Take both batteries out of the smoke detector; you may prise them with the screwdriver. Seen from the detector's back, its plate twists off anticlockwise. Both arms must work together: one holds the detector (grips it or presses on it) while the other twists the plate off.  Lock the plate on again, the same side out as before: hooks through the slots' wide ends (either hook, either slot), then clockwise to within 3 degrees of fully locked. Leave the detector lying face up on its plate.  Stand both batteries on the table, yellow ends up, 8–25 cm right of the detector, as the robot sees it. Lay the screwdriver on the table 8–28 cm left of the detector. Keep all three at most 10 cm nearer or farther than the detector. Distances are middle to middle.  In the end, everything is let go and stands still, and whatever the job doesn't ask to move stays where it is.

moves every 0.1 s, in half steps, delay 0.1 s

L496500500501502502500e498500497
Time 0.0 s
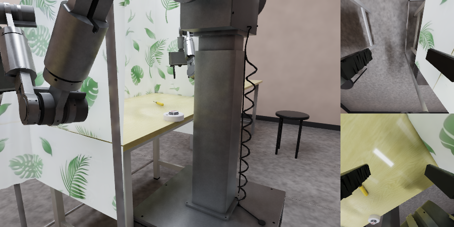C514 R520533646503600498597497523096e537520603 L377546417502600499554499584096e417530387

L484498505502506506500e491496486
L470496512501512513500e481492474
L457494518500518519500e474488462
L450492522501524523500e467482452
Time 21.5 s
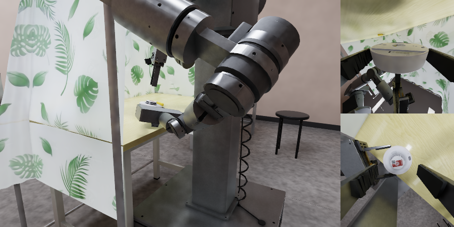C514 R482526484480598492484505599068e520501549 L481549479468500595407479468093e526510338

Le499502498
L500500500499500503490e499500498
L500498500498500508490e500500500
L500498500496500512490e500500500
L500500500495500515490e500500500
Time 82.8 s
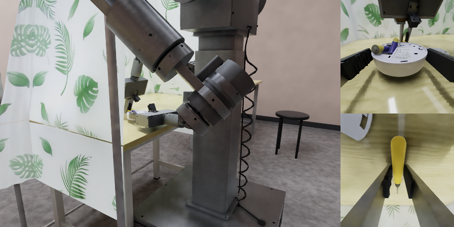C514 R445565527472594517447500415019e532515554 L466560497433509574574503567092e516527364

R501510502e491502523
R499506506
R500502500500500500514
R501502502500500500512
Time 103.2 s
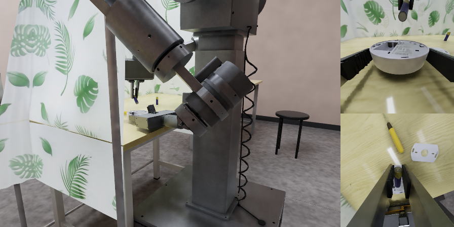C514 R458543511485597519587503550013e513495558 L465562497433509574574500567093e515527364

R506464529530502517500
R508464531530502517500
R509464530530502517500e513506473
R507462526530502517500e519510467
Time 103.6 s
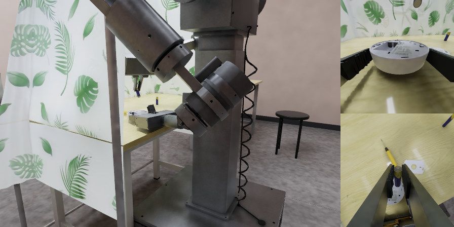C514 R460534519474587542587503549013e512493555 L465562497433509574574500567093e515527364

R506480510514502508500
hold
hold
hold
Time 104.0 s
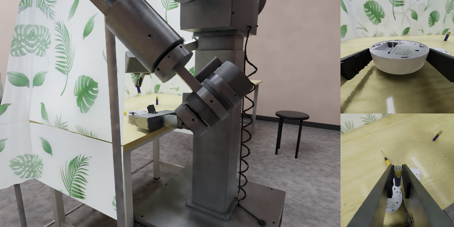C514 R461531521470581551588503548013e515495551 L465562497433509574574500567093e515527364

R499504503e503506501
R495516515502500503500e511520507
R491530531504502507500e520536513
R491544546507502507500e531552519
R492552559509502511500e544566524
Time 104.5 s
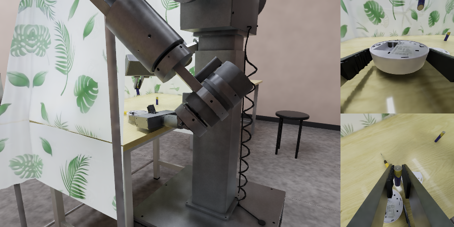C514 R459535526467578553588505548013e518501553 L465562497433509574574500567093e515527364

R498556572512504511500e555574527
R508560585516504511500e568578528
R521556593521504511500e577580529
R531550598524504511500e586576528
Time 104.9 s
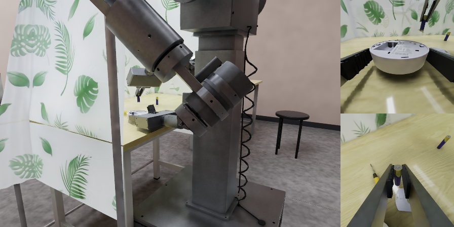C514 R459546543461568562588508547013e531516559 L465562497433509574574500567093e515527364

R540542598527504509500e592570530
R550532594528502506500e593562527
R553522587527500505500e593554527
R552512576525502503500e583542523
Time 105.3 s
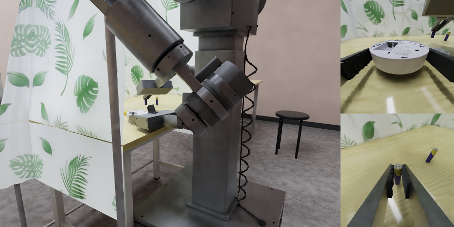C514 R467553564457550575588506547013e550531565 L465562497433509574574500567093e515527364

R547506560523502502500e568530518
R537502543517500501500e555522515
R523500526510500501500e532512510
R508502509e512504504
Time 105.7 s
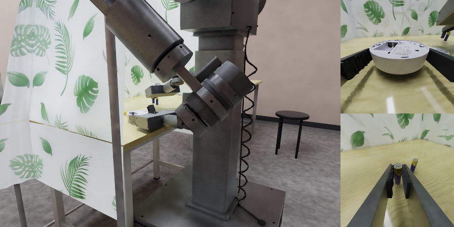C514 R476553575457537582588500547013e564537569 L465562497433509574574500567093e515527364

hold
hold
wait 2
R501512502497500499500
R501524502496500498500
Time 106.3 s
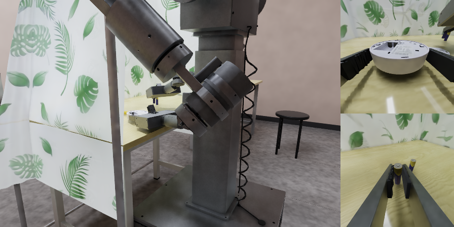C514 R476554576457536582588500547013e565537569 L465562497433509574574500567093e515527364

R500520500
R500512500
R500508500
R500506500
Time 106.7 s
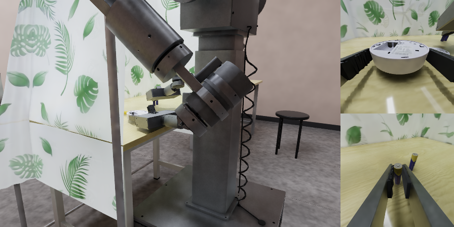C514 R476558576457538582589500546013e566537569 L465562497433509574574500567093e515527364

R500504500
Re511502491
R500502500500500500515e511502491
R502502499499500498515
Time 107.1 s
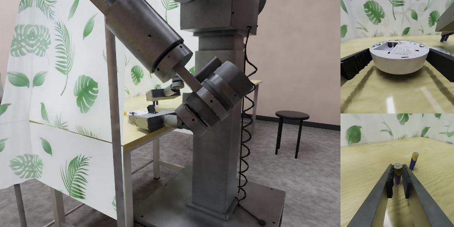C514 R476558576457538582588500547018e566538568 L465562497433509574574500567093e515527364

hold
hold
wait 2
R504490495
R507482489
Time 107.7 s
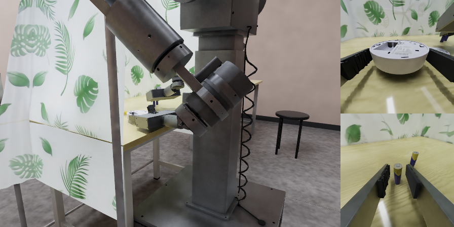C514 R476558576457538582588499547027e567538568 L465562497433509574574500567093e515527364

R509468480
R512456474
R505452473498494497540
R497450476496488490540
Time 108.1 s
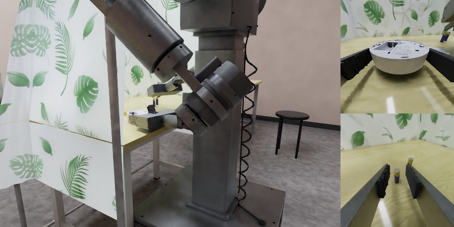C514 R478550572457539581588499547040e566537565 L465562497433509574574500567093e515527364

R494458475495482484514
R495464473494480483500
R495464473494480483500
R494466471493480481500
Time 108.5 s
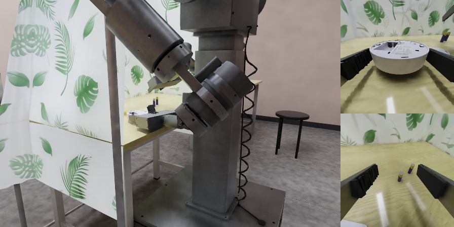C514 R477541566451547573580490559067e564536564 L465562497433509574574500567093e515527364

R493466474493480481500
R494464475493478481500
R496478486496488490500
R498494497
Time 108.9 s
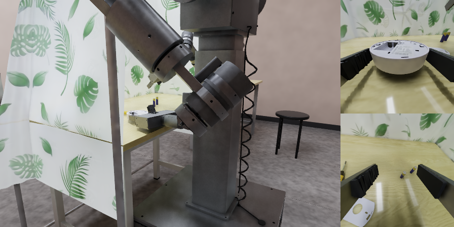C514 R476534561448558563568483571067e561534562 L465562497433509574574500567093e515527364

hold
hold
R497506499500498496500e498500501
R492520495500492486500e491496501
R486538490499486472500e481492500
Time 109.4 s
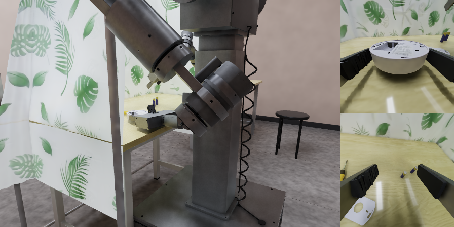C514 R476535560449560562566480573067e559534562 L465562497433509574574500567093e515527364

R480552484499478461500e473488498
R479560478496470453500e467486500
R484564470493466448500e462482500
R487562461488460446500e457478499
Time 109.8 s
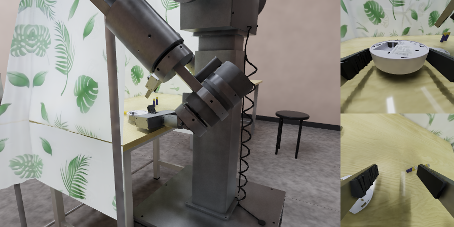C514 R472548555460576551540464584068e553531562 L465562497433509574574500567093e515527364

R490556454481454448500e458478501
R497546450478452450500e458476501
R501532445474454455500e458474498
R503518444471456462500e461474498
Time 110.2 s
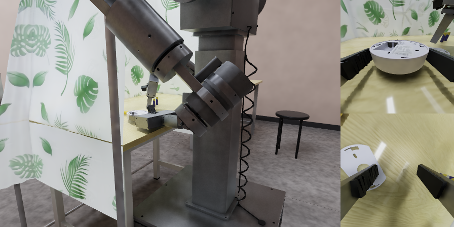C514 R471560544481594527492471596068e545526562 L465562497433509574574500567093e515527364

R505508447472458470500e468478501
R503500453474464478500e475482502
R504496465480474484500e481486500
R502496480487486491500e488492500
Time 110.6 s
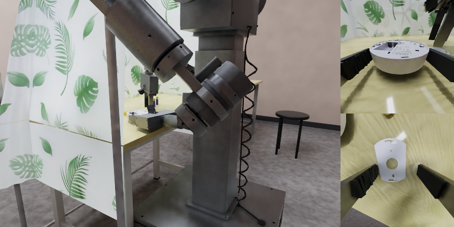C514 R472562533498600504460496592068e538522562 L465562497433509574574500567093e515527364

R500498493e497498499
hold
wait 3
R500512500
R500524500
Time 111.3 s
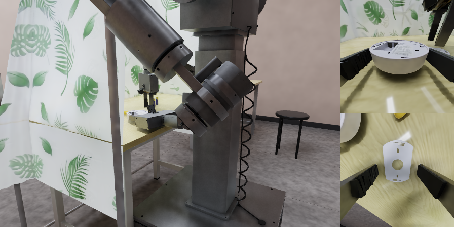C514 R472562531500600500456500590068e537521562 L465562497433509574574500567093e515527364

R501524502503500501500
R501520502
R502518499
R502512499
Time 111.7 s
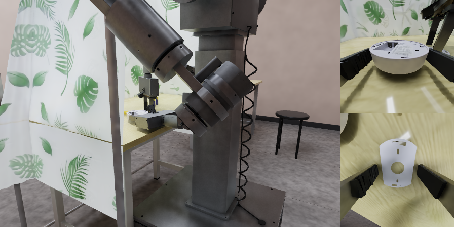C514 R472567531500600501456499590068e538522562 L465562497433509574574500567093e515527364

R501508502e496502517
R501506502e495502518
R498504504
hold
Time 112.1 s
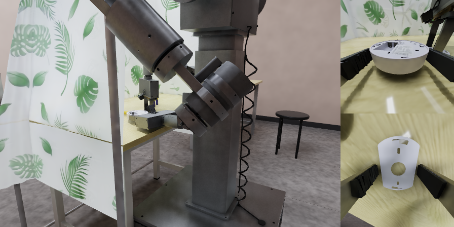C514 R472568531500600501456499590068e538523564 L465562497433509574574500567093e515527364

hold
R500500500500500500486
R500500500500500500486
hold
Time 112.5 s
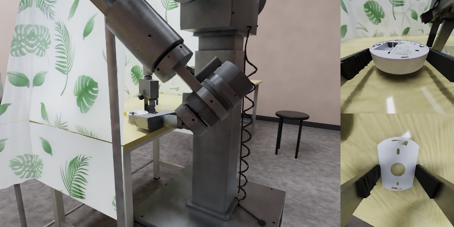C514 R472568531500600500456500590058e538523564 L465562497433509574574500567093e515527364

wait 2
R501496502500500500506
R501490502
R498458494
R494430487
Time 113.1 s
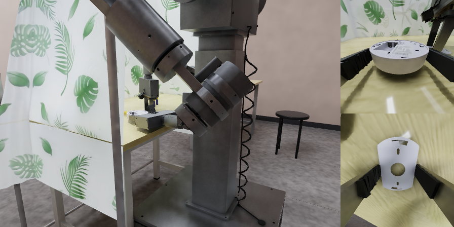C514 R472566531500600501456499590058e537522564 L465562497433509574574500567093e515527364

R487432468e459466488
R484440451e458460479
R489468471
R497492492
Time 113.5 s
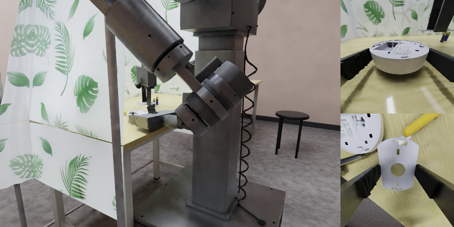C514 R470553524500600501456499590058e530515561 L465562497433509574574500567093e515527364

hold
hold
R495500484500496500500e493494497
R484502449498480501500e478476488
R476504416498466501500e463458479
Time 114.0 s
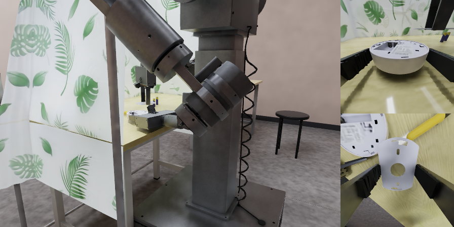C514 R469553520500600500452500588058e528513559 L465562497433509574574500567093e515527364

R473508408500462500500e455444474
R475510419502466499500e455440474
R479510440503474498500e463446476
R484506467503484501500e478464483
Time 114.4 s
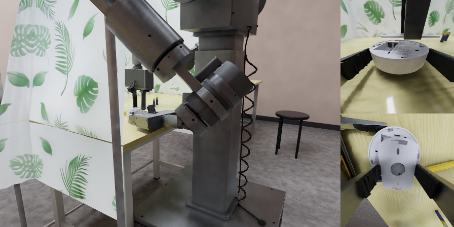C514 R463555502501600500431501573058e520503555 L465562497433509574574500567093e515527364

R494500490e492488495
hold
hold
hold
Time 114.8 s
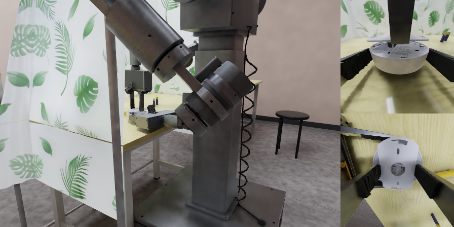C514 R462556499500600501428500569058e518500553 L465562497433509574574500567093e515527364

hold
R501510502501500497500
R502518503
R504514502
R501510502
R500506500
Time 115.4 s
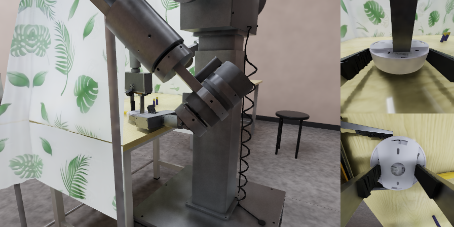C514 R462558499501600501428500569058e518500553 L465562497433509574574500567093e515527364

R500506500
R500504500500504500504
hold
R501500502500514500500
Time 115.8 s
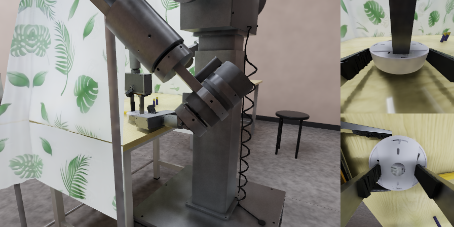C514 R462559499501600501429500570058e518500553 L465562497433509574574500567093e515527364

R501500502500526500500
R500500500500526500500
R500500500500522500500
R500500500500516500500
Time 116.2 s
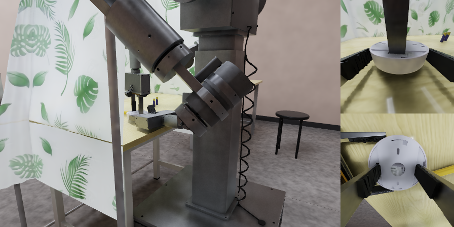C514 R462559500501600501442500581058e519501552 L465562497433509574574500567093e515527364

R500500500500512500500
R502500499500508500500
hold
R500500500500502500514
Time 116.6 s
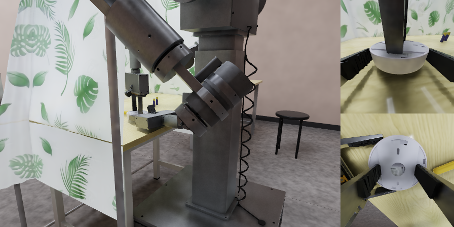C514 R462559500501600501448500585058e520501552 L465562497433509574574500567093e515527364

R500500500500502500508
hold
hold
hold
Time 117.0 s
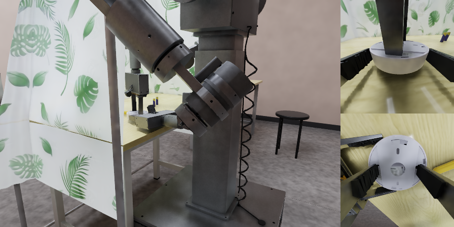C514 R462559500501600501449500586066e519501552 L465562497433509574574500567093e515527364

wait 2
R500488500
R500476500
R497446502496500498500
R497420502493500493500
R492412503490500492500
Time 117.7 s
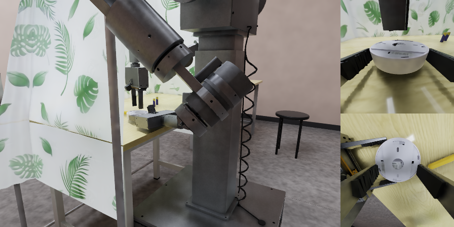C514 R463550500503600499449503586066e517498552 L465562497433509574574500567093e515527364

R490410504491500494500
R490412506491500494500
R491412508490500492500
R493450504495500496500
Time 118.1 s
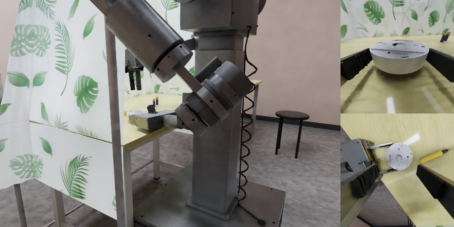C514 R461531501510599492450512586066e511489553 L465562497433509574574500567093e515527364

R496490500
hold
hold
L500492500506498494490e504498500
L501470502520498480490e511492495
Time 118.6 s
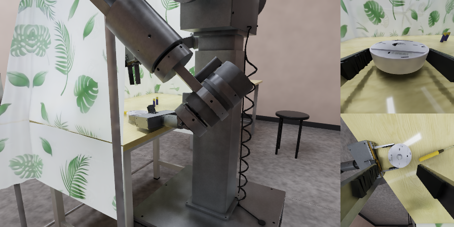C514 R461527501511599490450514585066e509486554 L465562497433509574574498567093e515527364

L504446502535496466490e520486490
L503434501543494459490e524482490
L500434500545496455490e524482490
L495442496538496462490e520484490
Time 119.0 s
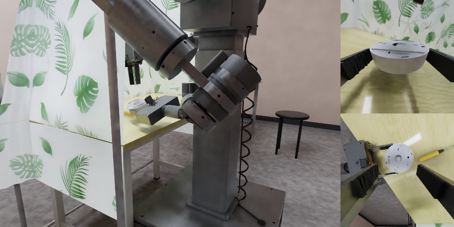C514 R461527501511599490450514585066e509486554 L466549498433506574566461563093e519525363

L497464495524498478490e513490494
L499488498509500492490e505496497
hold
hold
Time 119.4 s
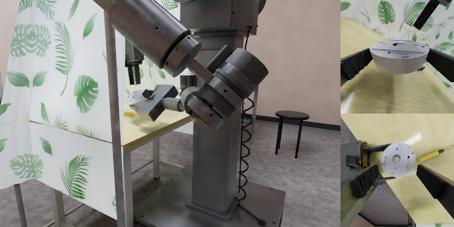C514 R461527501511599490450514585066e509486554 L465543497433505574559442557093e521523361

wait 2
Le501500502
L500500500502500496490e501500502
L500500500507498493490e501500502
L500500500510498489490e501500502
L501500502512500485490e500500500
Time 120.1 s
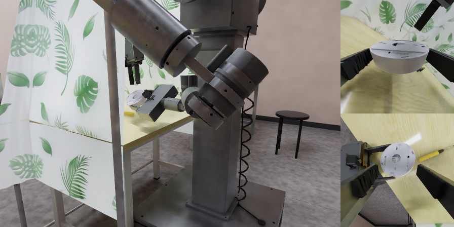C514 R461527501511599490450514585066e509486554 L465543497433505574556439556093e522522361

L500500500515500483490e500500500
L500500500517498482490e500500500
L500500500519498478490e500500500
L500500500522500474490e499500498
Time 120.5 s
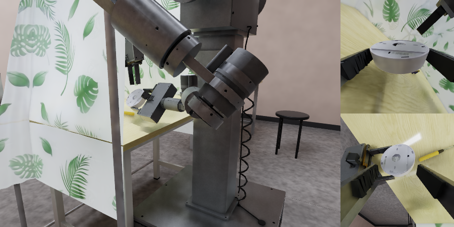C514 R461527501511599490450514585066e509486554 L465543497433505574547426548093e522522361

L500500500523498473490e500500500
L500500500525498472490e501500502
L500500500529498470490e500500500
L499500498529498467490e500500500
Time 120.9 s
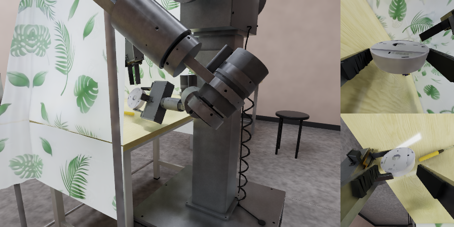C514 R461527501511599490450514585066e509486554 L465543497433505574529410532093e521522361

L500500500529498467490e500500500
L500500500531496466490e500500500
L500500500530498465490e500500500
L500500500531498464490e499500498
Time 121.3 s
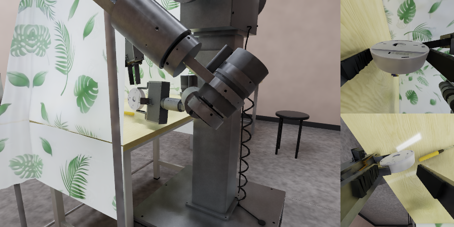C514 R461527501511599490450514585066e509486554 L465543497433505574504401511093e521522361

L500500500534498464490e500500500
L501500502534498464490e500500500
L500500500531498464490e500500500
L500500500533498463490e500500500
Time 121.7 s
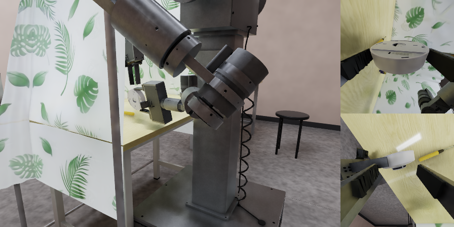C514 R461527501511599490450514585066e509486554 L465543497433505574476404485093e521522361

L500500500533496463490e500500500
L500500500531498464490e500500500
L500500500533498465490e502500499
L499500498533496465490e500500500
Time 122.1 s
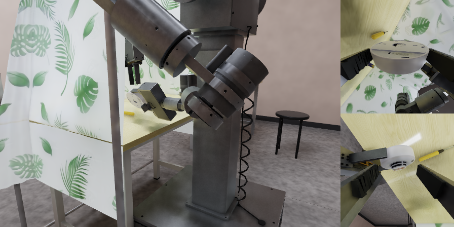C514 R461527501511599490450514585066e509486554 L465543497433505574451422461093e521522361

L500500500530498465490e500500500
L500500500529498467490e502500499
L500500500529498467490e500500500
L501500502527498469490e500500500
